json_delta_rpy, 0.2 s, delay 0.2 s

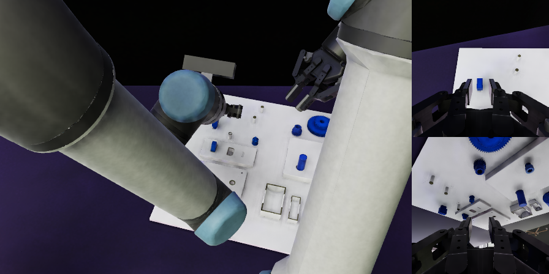R 528 -199 121, -35 61 -71, -87 -49 0, 26. L 528 -24 94, 66 -16 -73, -25 -97 -1, 25. Camera -115 -3 713, 67 0 -74, -1 -100 0

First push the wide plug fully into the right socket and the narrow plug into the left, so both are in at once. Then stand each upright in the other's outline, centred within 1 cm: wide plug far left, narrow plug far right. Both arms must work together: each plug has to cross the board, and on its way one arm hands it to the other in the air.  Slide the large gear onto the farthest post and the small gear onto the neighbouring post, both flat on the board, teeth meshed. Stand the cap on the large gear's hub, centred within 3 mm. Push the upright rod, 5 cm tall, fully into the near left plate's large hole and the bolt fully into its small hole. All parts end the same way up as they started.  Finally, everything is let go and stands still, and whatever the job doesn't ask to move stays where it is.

{"left": {"position": {"x": -6.3, "y": -2.8, "z": -11.1}, "rotation": {"roll": 2.4, "pitch": 7.5, "yaw": -0.6}}}
